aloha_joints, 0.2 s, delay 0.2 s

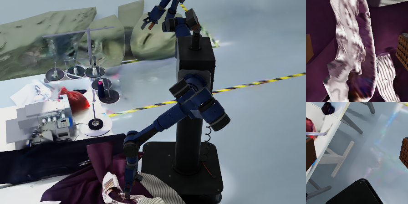R joints 98 -42 -148 -56 -145 -81, 246 -513 463, 56 -4 -83, -55 -76 -34, 75. L joints 40 -26 -119 70 -43 10, 280 600 125, 8 1 -100, 21 98 2, 75. Torso joints 0. Base. Camera 150 1747 1417, 2 -83 -56, -100 -2 0
[0.695, -0.461, -2.073, 1.221, -0.747, 0.167, 1.00, 1.710, -0.725, -2.589, -0.986, -2.535, -1.419, 1.00, 0.000, 0.000, 0.000, 0.000]

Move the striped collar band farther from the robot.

[0.814, -0.315, -2.012, 1.294, -0.597, 0.087, 1.00, 1.710, -0.725, -2.589, -0.986, -2.535, -1.419, 1.00, 0.000, 0.000, 0.000, 0.000]
